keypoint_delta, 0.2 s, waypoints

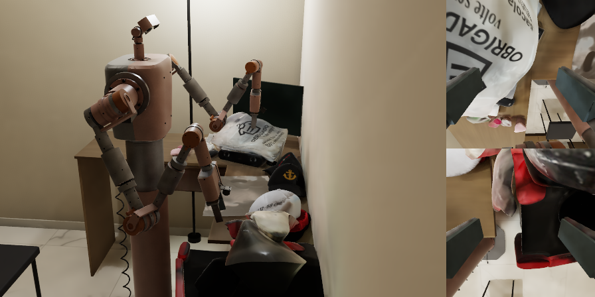R -9 722 1359, 27 96 -5, -10 -2 -99, 78. L 153 662 2182, -3 100 0, -11 0 -99, 78. Camera 873, 0 34 94, 100 0 0

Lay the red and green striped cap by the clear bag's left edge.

R501499498 L501504493499502505508499504
